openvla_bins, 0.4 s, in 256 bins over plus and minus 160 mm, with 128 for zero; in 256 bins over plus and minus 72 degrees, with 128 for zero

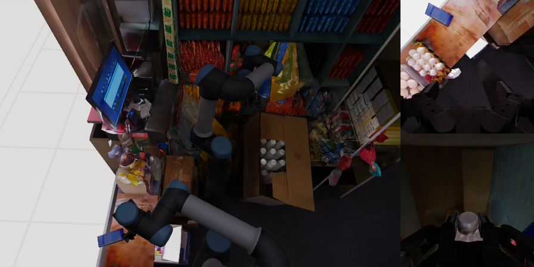R 340 -536 1668, 29 -70 66, 96 25 -15, 30. L -251 407 1092, -3 51 86, 70 -60 38, 85. Camera 1805, 0 -52 -86

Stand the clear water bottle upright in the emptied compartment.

128 128 128 128 128 128 133 128 128 128 128 128 128 255
